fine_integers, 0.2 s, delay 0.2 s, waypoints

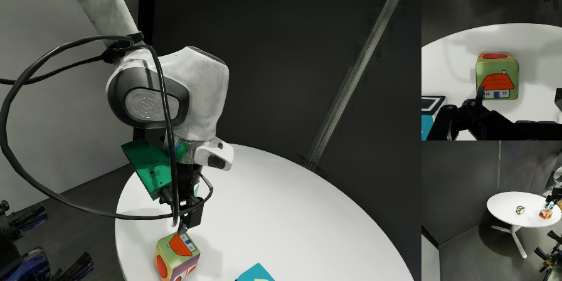R 405 -276 158, -4 3 -100, 35 94 1, 84. Camera 126 -474 524, 80 42 -43, 54 -82 20
40499,-27643,15799,-5524,-30487,-306,8380

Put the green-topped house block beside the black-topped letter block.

41204,-29279,12129,-6236,-30801,48,8380
